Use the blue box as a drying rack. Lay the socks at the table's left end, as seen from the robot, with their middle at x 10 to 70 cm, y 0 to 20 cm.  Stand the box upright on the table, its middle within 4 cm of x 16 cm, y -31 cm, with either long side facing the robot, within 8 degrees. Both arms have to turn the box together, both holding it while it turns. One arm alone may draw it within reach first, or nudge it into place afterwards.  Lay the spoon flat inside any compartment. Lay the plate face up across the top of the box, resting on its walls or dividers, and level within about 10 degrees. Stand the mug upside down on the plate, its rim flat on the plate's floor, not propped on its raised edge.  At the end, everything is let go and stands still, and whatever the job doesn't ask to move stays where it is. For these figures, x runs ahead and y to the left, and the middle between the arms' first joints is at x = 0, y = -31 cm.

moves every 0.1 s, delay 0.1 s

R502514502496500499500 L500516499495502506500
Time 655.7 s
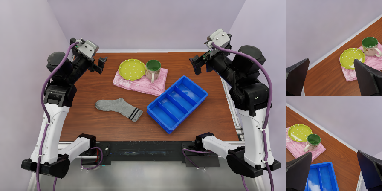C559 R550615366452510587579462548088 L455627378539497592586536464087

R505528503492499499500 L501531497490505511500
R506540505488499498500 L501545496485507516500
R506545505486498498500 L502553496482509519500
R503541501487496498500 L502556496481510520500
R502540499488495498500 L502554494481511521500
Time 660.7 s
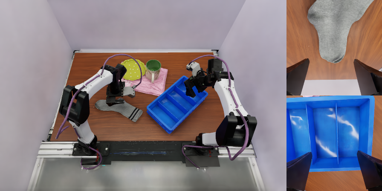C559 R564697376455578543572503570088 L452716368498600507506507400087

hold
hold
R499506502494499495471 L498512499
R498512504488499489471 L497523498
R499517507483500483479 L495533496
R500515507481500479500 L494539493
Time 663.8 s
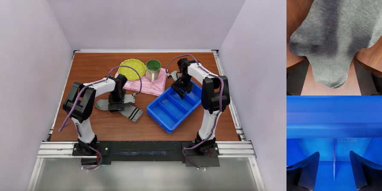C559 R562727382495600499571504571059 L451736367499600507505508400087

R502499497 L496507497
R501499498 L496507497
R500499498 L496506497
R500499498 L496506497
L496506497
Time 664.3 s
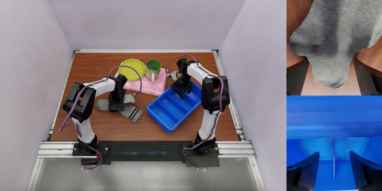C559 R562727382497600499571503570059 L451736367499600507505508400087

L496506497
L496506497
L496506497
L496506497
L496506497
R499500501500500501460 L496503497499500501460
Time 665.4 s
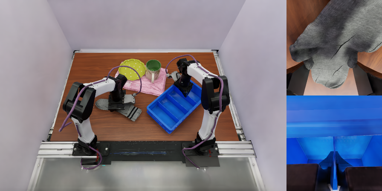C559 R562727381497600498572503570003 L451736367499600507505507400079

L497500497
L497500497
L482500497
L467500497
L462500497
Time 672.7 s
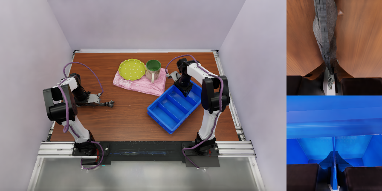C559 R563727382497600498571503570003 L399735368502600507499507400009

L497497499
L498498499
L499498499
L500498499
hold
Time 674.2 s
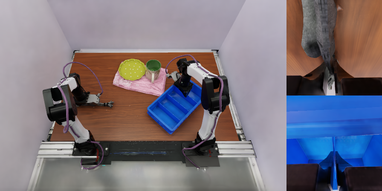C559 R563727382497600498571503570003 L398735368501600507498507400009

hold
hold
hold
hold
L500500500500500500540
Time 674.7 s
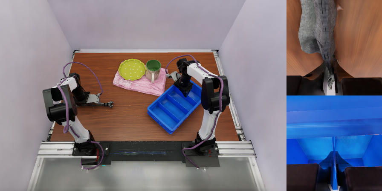C559 R563727382497600498571503570003 L398735368501600507498507400009

L500500500500500500540
L500500500500500500540
L500500500500500500515
L500500500500500500511
L500500500500500500506
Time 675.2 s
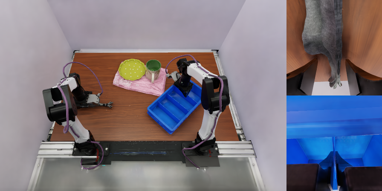C559 R563727382497600498571503570003 L398735368501600507498507400057

hold
hold
hold
hold
hold
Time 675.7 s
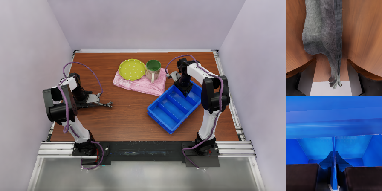C559 R563727382497600498571503570003 L398735368501600507498507400059

L500476500
L500453500
L510438498500493500500
L521437492499486499500
L534460480496478498500
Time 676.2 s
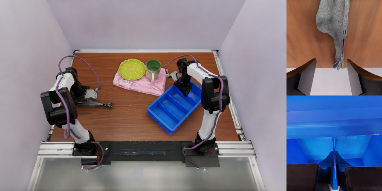C559 R563727382497600498571503570003 L398721371499599512501512401059

L544482474493474497500
L545496474492471497500
L543499478494468498500
L541500480496466499500
L541498482497466499500
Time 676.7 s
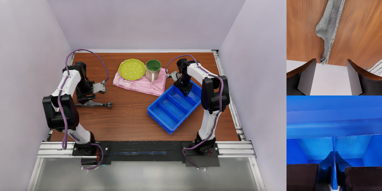C559 R563727382497600498571503570003 L414712365498600509528509404059

L541498483498466500500
L540498483498466500500
L541498484498465500500
L540497485499465500500
L540496486499465500500
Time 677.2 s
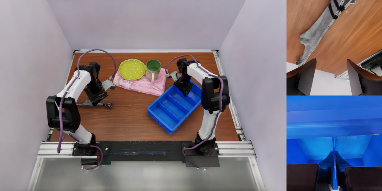C559 R563727382497600499571503570003 L431710360496600506560507420059

L541495488500465500500
L542494490501466500500
L542495490501466500500
L542495490500466500500
L542496490500465501500
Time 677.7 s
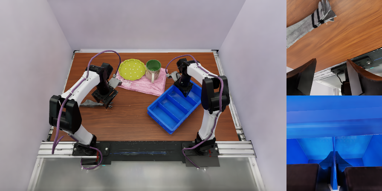C559 R563727382497600499571503570003 L447708356494600504584507446059

L543496490500465501500
L543498490499466501500
L543500490498466501500
L542501491497466501500
L543503491497466501500
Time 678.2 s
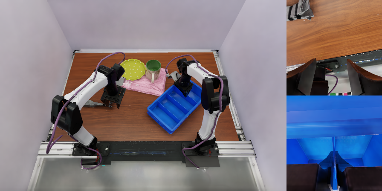C559 R563727382497600499571503570003 L464705353494600503598507480059

L543503491497466501500
L544503491497466502500
L544503491497466502500
L544503491497466502500
L543504490497466502500
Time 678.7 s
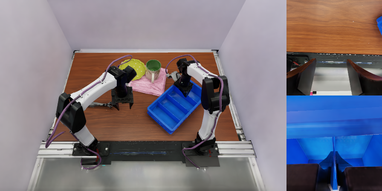C559 R563727382497600499571503570003 L480703350494600500599506516059

L543504490498466502500
L544504491498466502500
L546505491498466502500
L547505491498466503500
L534507494498474503500
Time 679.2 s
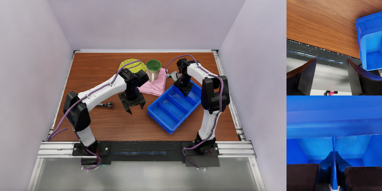C559 R563727382497600499571503570003 L496701347496600497587505550059

L534510493498479503500
L535514492498483503500
L541515491498485503500
L536515491498489503500
L530516493498491504500
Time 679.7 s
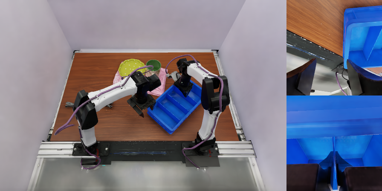C559 R563727382497600499571503570003 L509701344497600496574505567059

L525515495499494503500
L524515495499496503500
L521517494499498503500
L518516495499499504500
L515516496499499504500
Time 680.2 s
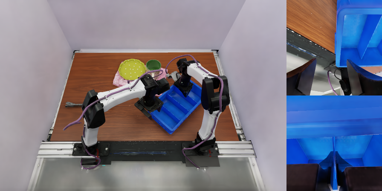C559 R563727382497600499571503570003 L518703342497600495570506572059

L514515496499499503500
L512515496499500503500
L511515496499500503500
L512514496499500503500
L510514496499500503500
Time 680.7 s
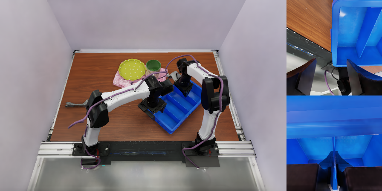C559 R563727382497600499571503570003 L522704342497600495569506572059

L507514497499501504500
L504513497499501504500
L503513498499501504500
L503513498499501504500
L503513497499501504500
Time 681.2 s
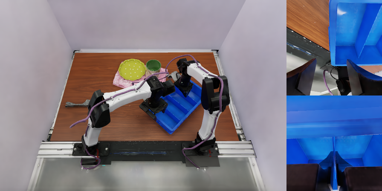C559 R563727382497600499571503570003 L524704341497600495569506572059

L502512498499500503500
L500508498
L499503500
hold
hold
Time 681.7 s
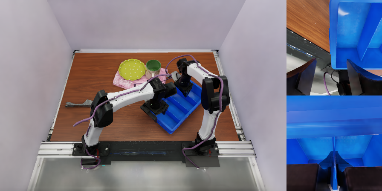C559 R563727382497600499571503570003 L525707341494600493569509572059

hold
hold
hold
hold
L501498501
L501498501
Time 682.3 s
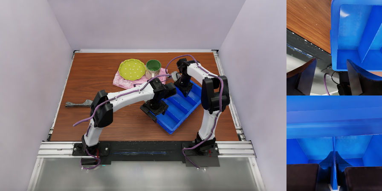C559 R563727382497600499571503570003 L524708341493600493569510572059

L501498501
L501498501
L500498501
L500498501
L503509499
L504519498
L504520498
L505520498
L507517499
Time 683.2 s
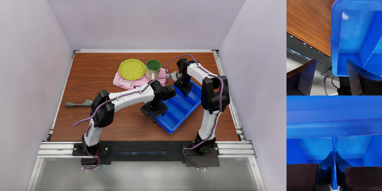C559 R563727382497600499571503570003 L524712340493599493568510572059

L505519499
L504515499
L504513499
L504512499
L502514498
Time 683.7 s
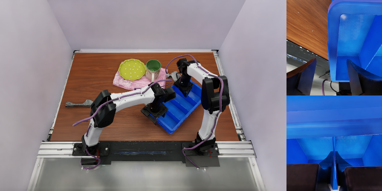C559 R563727382497600499571503570003 L525716340495600494568508572059

L501515498
L501514498
L502514498
L501511498
L502509499
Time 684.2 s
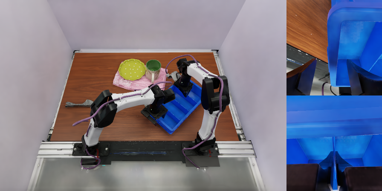C559 R563727382497600499571503570003 L525720340495600494568508572059

L501508498
L500507498
L500508498
L499507498
L499507498
L499507498
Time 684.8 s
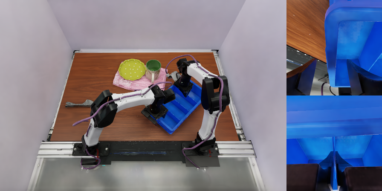C559 R563727382497600499571503570003 L526720341496600494569507572059

L499506498
L500503499
hold
hold
hold
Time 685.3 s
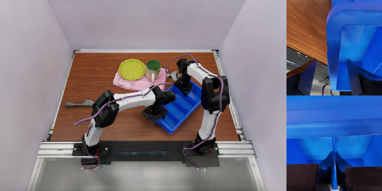C559 R563727382497600499571503570003 L525722340494600494569509572059

L500499501500500500460
L500499501500500500460
L500499500500500500460
L500499500500500500478
L499499499500501501482
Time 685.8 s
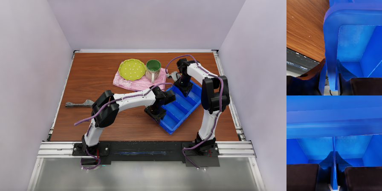C559 R563727382497600499571503570003 L526722341495600495569507572015

L496499497498500501489
L496499497498500501489
L496499497498500501489
L497499497
L496499497
L496499497
L496499498
L496499498
L496499498
R500488500 L496488498
R500477500500501500499 L495476498
R492475492500506500499 L481474498499505502490
R485474487501510499499 L468477500500510501490
R484476489503511499499 L467483501501511499490
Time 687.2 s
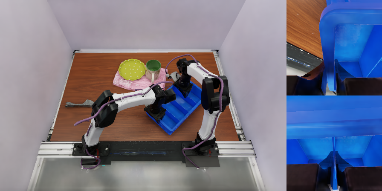C559 R561726379496600495572507569003 L524719339493599493570510571012

R480477486504514499499 L459486502502514498490
R481479483505516498499 L458489504503516497490
R485481485505516497499 L463492505503515497490
R483482484506517497499 L461493507503516497490
R482483485506517497499 L461495509504517497490
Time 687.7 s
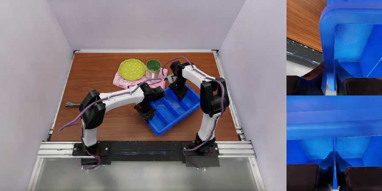C559 R551724372495600493582508557003 L509716338491599492580513559012

R485484487506516497499 L466496509504515497490
R481484487507516497499 L463496510504516497490
R479485486507517497499 L461497512505517497490
R483486489507515497499 L467498511505515497490
R479487487508516498499 L464497512505516497490
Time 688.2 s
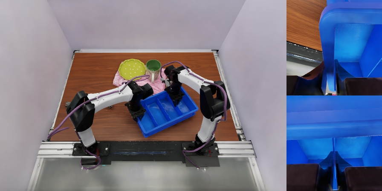C559 R542723363495600493591508542003 L495716338490599492589512544012

R478487485508518497499 L463498514505517497490
R483488490508515497499 L470498513505515497490
R479488489508516497499 L467498513505515497490
R477489487508517497499 L466498515505516497490
R481490491508514497499 L472499514505514497490
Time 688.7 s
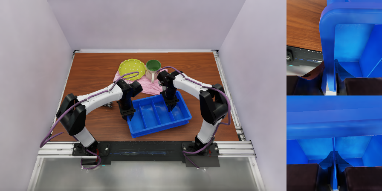C559 R533722355495600493597506525003 L482715339490599493595512527012

R478490489508515497499 L470498514506515497490
R480490489508515497499 L472498514506515497490
R481491490507515497499 L474499514506514497490
R484495493507513498499 L478503514506513497490
R488499497507511498499 L483506514506511497490
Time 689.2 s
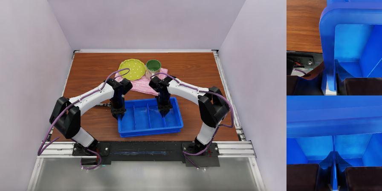C559 R523722347496600494599505509003 L470715340490599493599511511012

R491502499507510498499 L487509513507509497490
R494500503508508498499 L491507512507507497490
R498501507508505498499 L495507512507505497490
R501501510508504498499 L498507512507503497490
R503503512508503498499 L500509512507502498490
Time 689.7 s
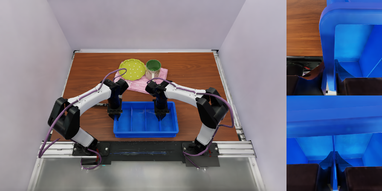C559 R519725344495600495600505501003 L465718340490599493599510504012

R504505512507502498499 L500510510506502498490
R504507512507502497499 L501510510506501498490
R504508512506502497499 L500511509506501498490
R504507511506501497499 L500509509505501499490
R503506511506501497499 L500506508505500499490
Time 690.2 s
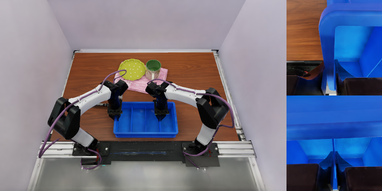C559 R520726344496600496600504500003 L465721341492600495600509502012

R503505511506501498499 L499504508505500499490
R503504511506501498499 L499504508505500499490
R503504512505501498499 L499503508504500500490
R503504511505500497499 L499503508504500500490
R503503511505500497499 L499502508504500500490
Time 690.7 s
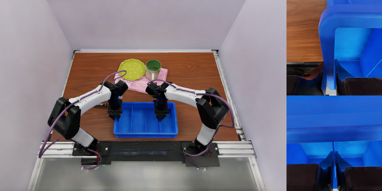C559 R520726344496600496600504499003 L466722341492600496600508502012

R502503510505500497499 L499502507504500500490
R502502509504500498499 L499501506504500500490
R502502508504500498499 L499501505503500500490
R502502508504500498499 L499501505
R501502508504500498499 L499501505
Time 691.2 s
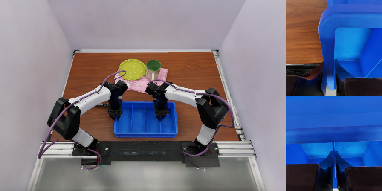C559 R520727344496600497600504499003 L466722341493600497600507502012

R501502508504500498499 L499501505
R501502508504500498499 L499501505
R501502508504500498499 L499501505
R501502508504500498499 L499501504
R501502508504500498499 L498501504
R501502508504500498499 L498501503
R501502508504500498499 L498501503
R501502508504500498499 L498501503
R501502508504500498499 L498501503
R501502508503500498499 L498501502
R501502507503499498499 L498500502
R502502507503499498499 L498500502
R502502507503499498499 L499501502
R502502507503499498499 L499500502
R502502507503499498499 L499501502
R502502507503499498499 L499500502
R502502507503499498499 L499500502
R502502507503499498499 L499500502
R502502507503499498525 L499500502501500501523
R502502507503499498525 L499500502501500501523
R501501506503499499521 L499500501500500501521
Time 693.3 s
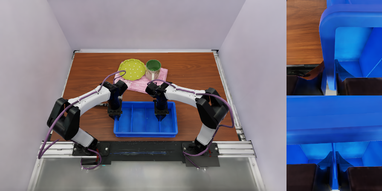C559 R520728346498600500600502499015 L464722343491600500600509502023

R497496497499499503500 L508499493496500496500
R494494493497499505500 L511499491495501494500
R494493492496499505500 L511499492496501494500
R495494492496499504500 L511499492496501494500
R495494493496499504500 L511499493496501495500
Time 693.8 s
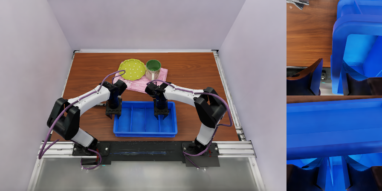C559 R521729348501600504600499499026 L463723344487599503599513503034

R496494495498499503500 L509499494496500495500
R497471497 L507484495497500497500
R499447498 L505469497
R500435506504496502500 L503454499
R504435511507492503500 L501445501
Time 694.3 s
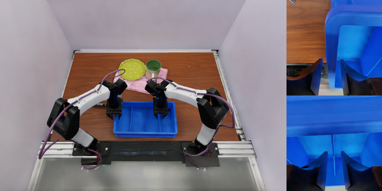C559 R519721348496600503600504499026 L465719343491600499600509503034

R511458513509486501500 L498453506502497496500
R514479517512482500500 L495463510503494494500
R514494523515480500500 L493478516504491491500
R511499529518479501500 L493487523506489489500
R509502533521478503500 L497493528508489487500
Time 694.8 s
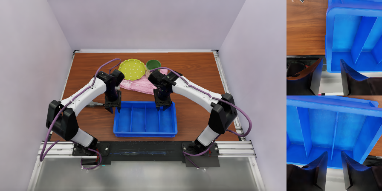C559 R520705351487598513598511516026 L465707348497600500600503509034

R505503537522478504500 L500496532510490486500
R503502539523477505500 L502498535511490485500
R501501541524477505500 L502500534511490485500
R499500542524477506500 L502501535511490485500
R497499541524477507500 L503501536511490485500
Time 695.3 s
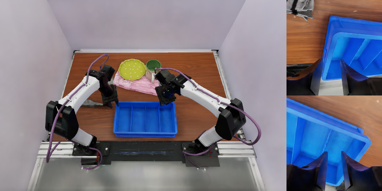C559 R524705359476593528590511542026 L463708358510599507596488524034

R495498541524476508500 L503501537512489485500
R494497540524476509500 L503501538511489485500
R492495540524475509500 L503502538511488485500
R491494540525475509500 L503501539511488485500
R490493539525474510500 L503503540510488485500
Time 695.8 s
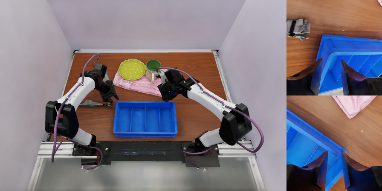C559 R527706369460583540577506564026 L462709369524595519589471534034

R490493538525474510500 L503503540510488485500
R490491538525474510500 L503503541510487484500
R490489538526474511500 L502502541511487484500
R489489537526473511500 L502501542511487484500
R489491536526473510500 L502499543511487484500
